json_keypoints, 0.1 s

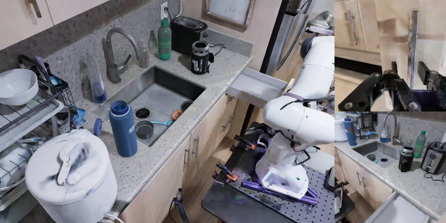R 65 -559 62, 89 -15 -43, 42 -8 90, 40. Camera 49 772 1095, 39 -58 -71, -83 -56 0
{"arm": {"points": [-41.8, -540.6, 113.3, 52.7, -556.1, 34.9, 77.9, -560.9, 89.4]}}

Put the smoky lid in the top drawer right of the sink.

{"arm": {"points": [-54.9, -535.1, 127.9, 39.5, -549.6, 49.3, 64.9, -554.1, 103.7]}}
